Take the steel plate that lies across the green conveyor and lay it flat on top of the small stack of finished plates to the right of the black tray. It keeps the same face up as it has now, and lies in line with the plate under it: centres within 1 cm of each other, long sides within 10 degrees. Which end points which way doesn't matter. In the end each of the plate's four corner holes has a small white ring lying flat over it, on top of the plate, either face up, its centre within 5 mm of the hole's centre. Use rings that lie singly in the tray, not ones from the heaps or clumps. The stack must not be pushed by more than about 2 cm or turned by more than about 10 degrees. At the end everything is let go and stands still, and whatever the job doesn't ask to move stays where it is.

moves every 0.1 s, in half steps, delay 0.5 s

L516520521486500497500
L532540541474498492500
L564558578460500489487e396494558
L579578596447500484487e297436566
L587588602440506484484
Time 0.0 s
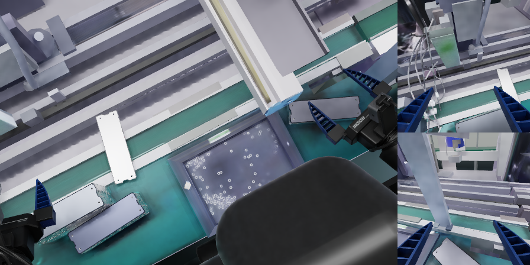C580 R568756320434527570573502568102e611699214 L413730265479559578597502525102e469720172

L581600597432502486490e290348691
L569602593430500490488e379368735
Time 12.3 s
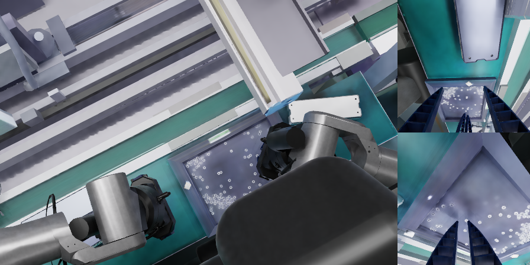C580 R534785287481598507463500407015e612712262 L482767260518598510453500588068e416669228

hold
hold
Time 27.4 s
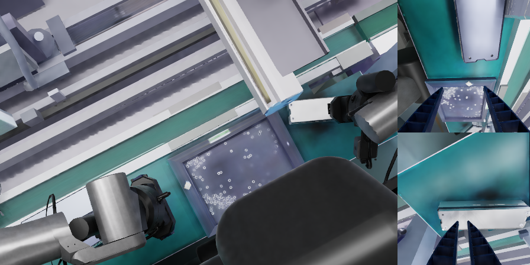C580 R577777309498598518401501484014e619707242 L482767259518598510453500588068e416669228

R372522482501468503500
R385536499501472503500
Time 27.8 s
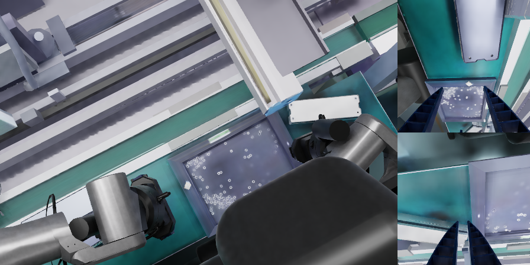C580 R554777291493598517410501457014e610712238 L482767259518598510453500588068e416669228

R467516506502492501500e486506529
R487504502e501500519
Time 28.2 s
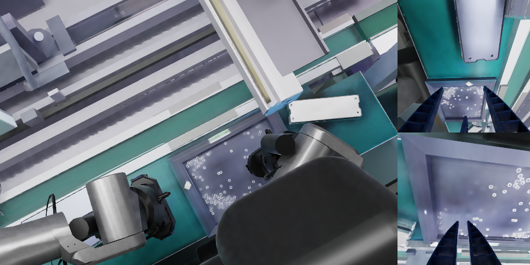C580 R532784289489598515419500441014e598719245 L482767259518598510453500588068e416669228

hold
hold
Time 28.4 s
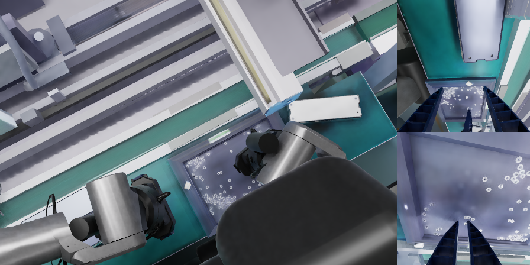C580 R528786290488598515421500439014e596720248 L482767259518598510453500588068e416669228

hold
hold
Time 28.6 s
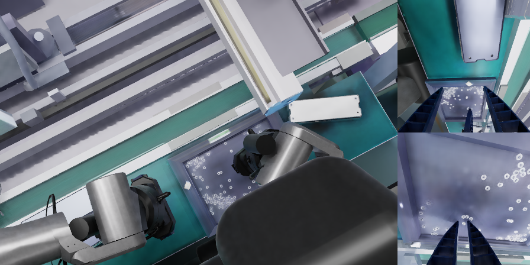C580 R528786290489598515422500438014e596720249 L482767259518598510453500588068e416669228

R500504500
R501510498
R501510498
R504508498498502499500e510498519
R503506499498504499492e510498522
R502502501500500500492
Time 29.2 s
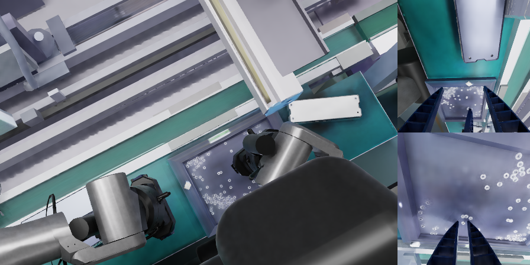C580 R528786290488598515422500438014e596720249 L482767259518598510453500588068e416669228

hold
R502502497
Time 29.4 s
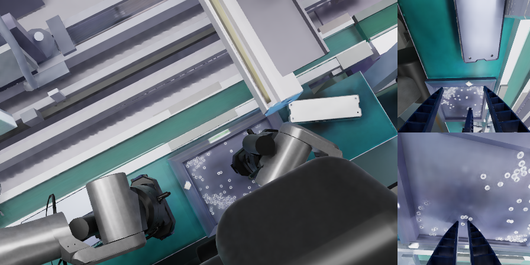C580 R528787290488598515422500438014e596720250 L482767259518598510453500588068e416669228

R502502497
R502502497
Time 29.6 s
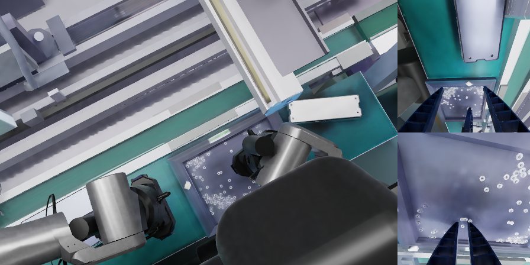C580 R528787290488598515421500439010e597720251 L482767259518598510453500588068e416669228

R502502497
R502502497
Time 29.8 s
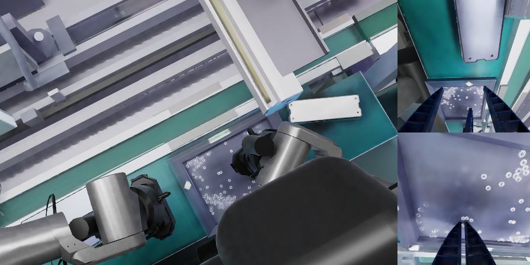C580 R528787291488598515421500439004e597720252 L482767259518598510453500588068e416669228

R502502497
R502502497
R505492496
R505482496
R539462492500506500500
R573450484500510500500
R608458488499514497500
R619468497498516499500
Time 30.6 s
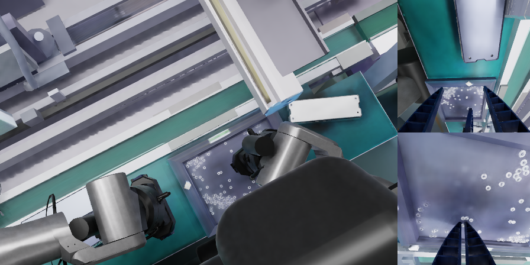C580 R528787290488598514421500439004e597720252 L482767259518598510453500588068e416669228

R626482521499518497500
R627492540499518497500
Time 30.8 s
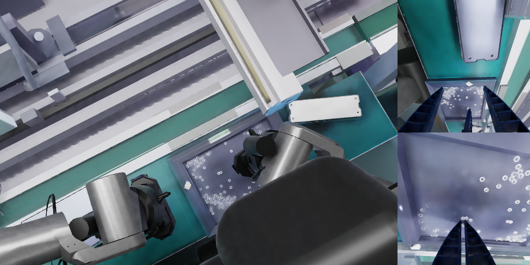C580 R533782289489598514420499441004e602718250 L482767259518598510453500588068e416669228

R622496565500520496500
R619498577500520496500e537462496
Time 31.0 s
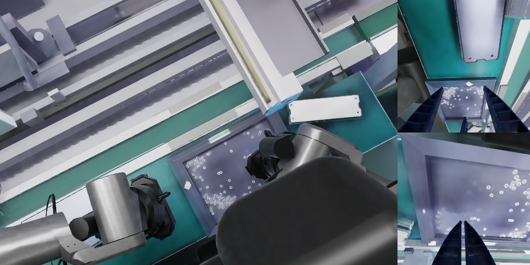C580 R541779287489598514418499443004e608715248 L482767259518598510453500588068e416669228

R613500585500520496500e527474501
R613500585500522496500
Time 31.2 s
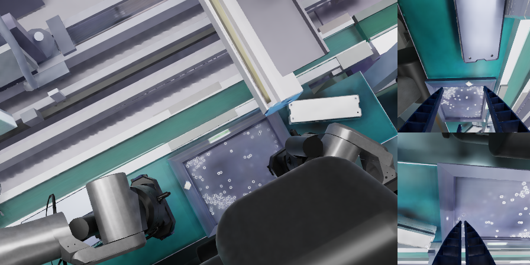C580 R556777289490599513414498449004e619707244 L482767259518598510453500588068e416669228

R602500572502518497500
R593500555502516497500
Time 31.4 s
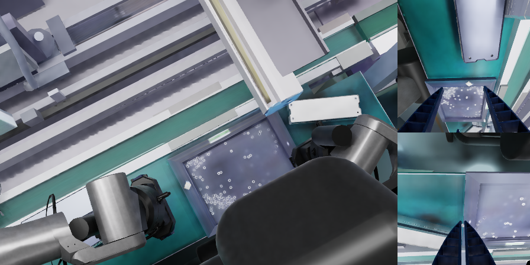C580 R564777293491599513411498454004e623703244 L482767259518598510453500588068e416669228

R553500528499508497500
R521498512
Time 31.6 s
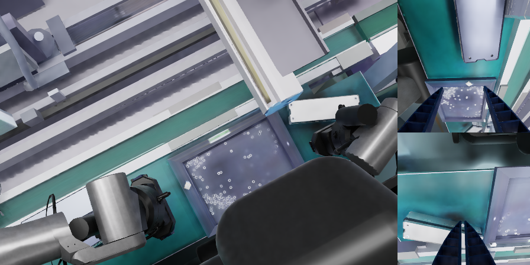C580 R575777301493599512408498460004e627700245 L482767259518598510453500588068e416669228

hold
hold
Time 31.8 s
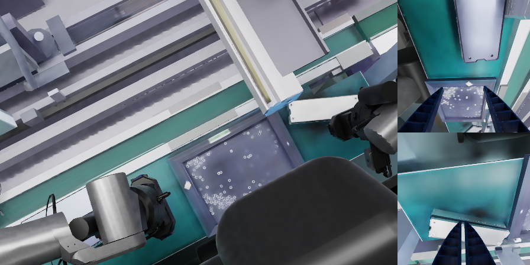C580 R587777310494599513406499467004e630697246 L482767259518598510453500588068e416669228

hold
hold
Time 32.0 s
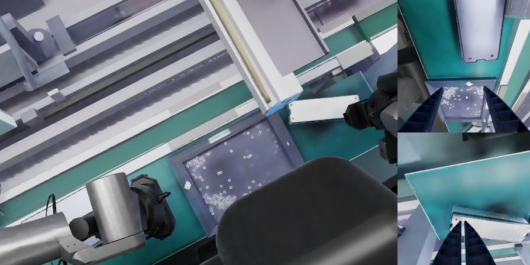C580 R592778312496599513405500469004e631696247 L482767259518598510453500588068e416669228

hold
hold
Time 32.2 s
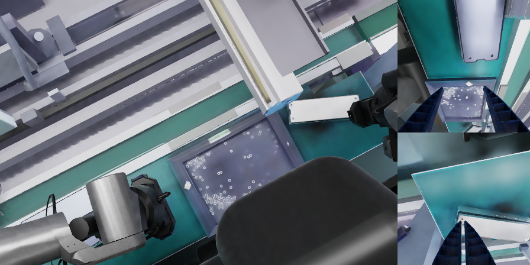C580 R592778312496599513405500469004e631696247 L482767259518598510453500588068e416669228

hold
R499510502
R498520499
R498520496
R498514496
R498508499500500500511
R499504497500500500511
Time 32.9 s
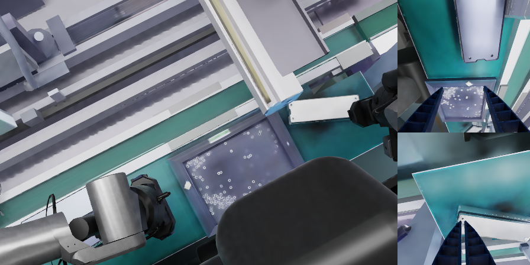C580 R592778312496599513405500469004e630696247 L482767259518598510453500588068e416669228

R499492497500500500507
R499480497
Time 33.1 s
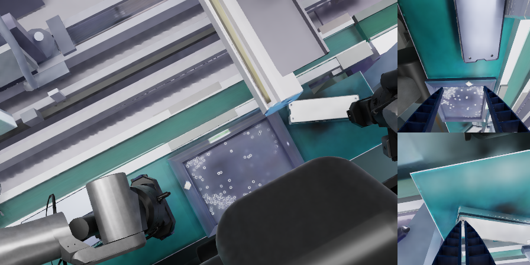C580 R592780312496599513405500469004e630696247 L482767259518598510453500588068e416669228

R505458482500500500510
R512444468500500500510
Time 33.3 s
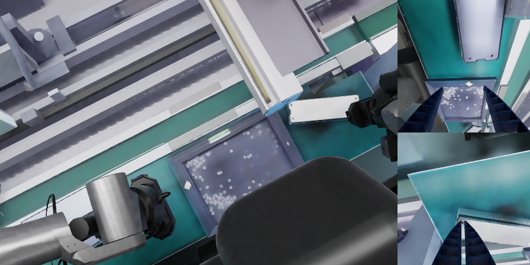C580 R592781312496599513405500469008e630697247 L482767259518598510453500588068e416669228

R514450467500500500512
R510462474500500500507
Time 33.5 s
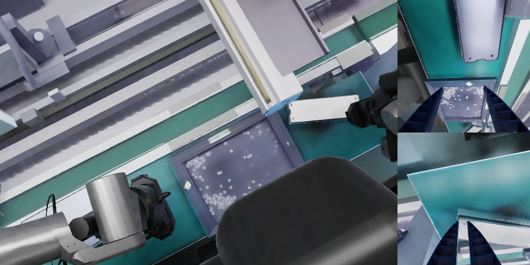C580 R591780312496599513405500468014e630696247 L482767259518598510453500588068e416669228

R506482485
R504496493
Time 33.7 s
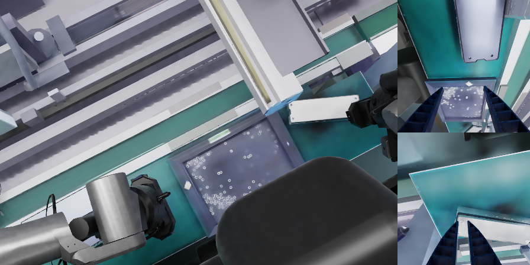C580 R592775310496599513405500468021e632694245 L482767259518598510453500588068e416669228

hold
hold
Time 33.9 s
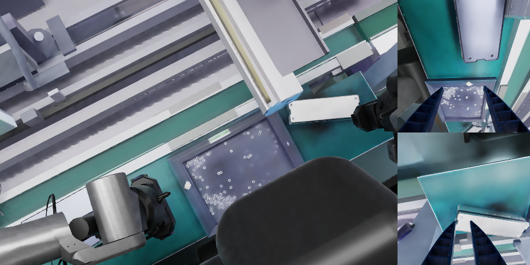C580 R593771308495599513405500468027e633692243 L482767259518598510453500588068e416669228

hold
hold
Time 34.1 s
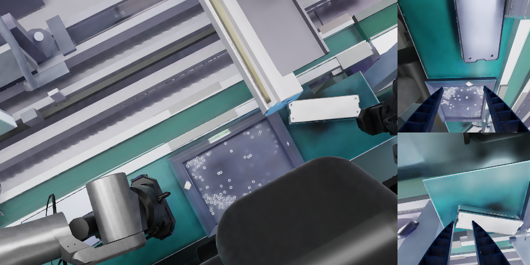C580 R593768306495599513405500468030e634690242 L482767259518598510453500588068e416669228

hold
hold
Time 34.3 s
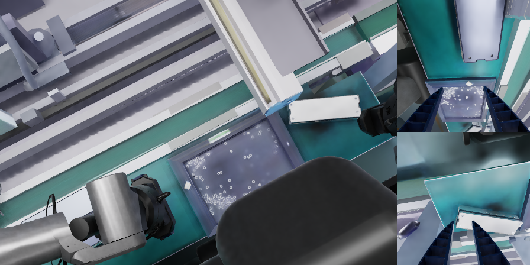C580 R593768306496599513405500468030e634690241 L482767259518598510453500588068e416669228

hold
hold
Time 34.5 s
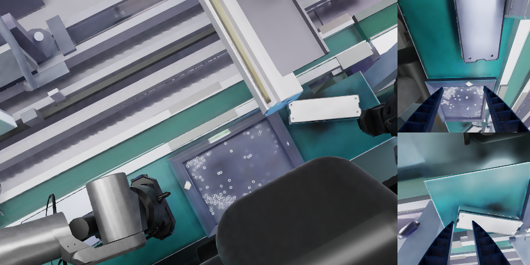C580 R594768306496599513405500468030e634690241 L482767259518598510453500588068e416669228

hold
hold
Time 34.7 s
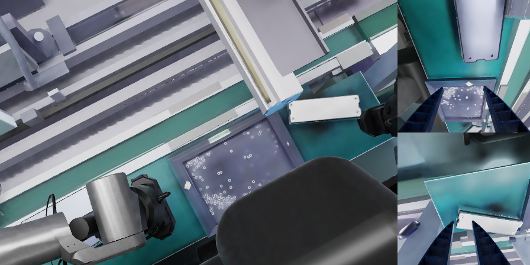C580 R594769306496599513405500468030e634690241 L482767259518598510453500588068e416669228

hold
hold
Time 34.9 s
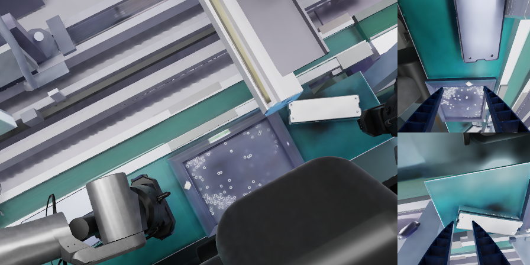C580 R594769306496599513405500468030e634690241 L482767259518598510453500588068e416669228

hold
hold
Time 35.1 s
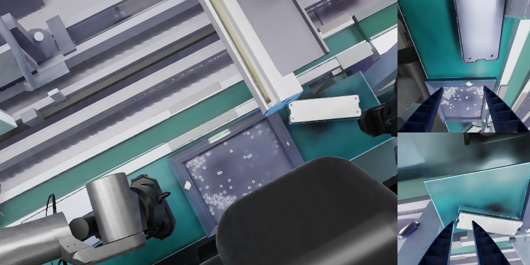C580 R594769306496599513405500468030e634690241 L482767259518598510453500588068e416669228

hold
hold
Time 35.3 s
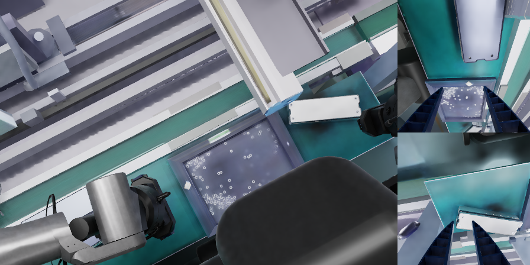C580 R594769306496599513405500468030e634690241 L482767259518598510453500588068e416669228

hold
hold
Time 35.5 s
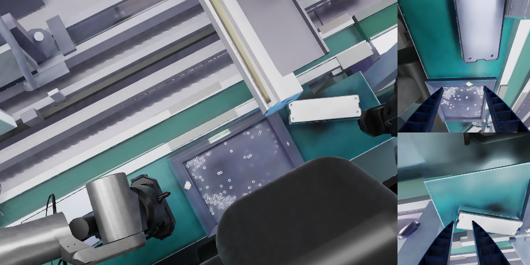C580 R594769306496599513405500468030e634690241 L482767259518598510453500588068e416669228

done
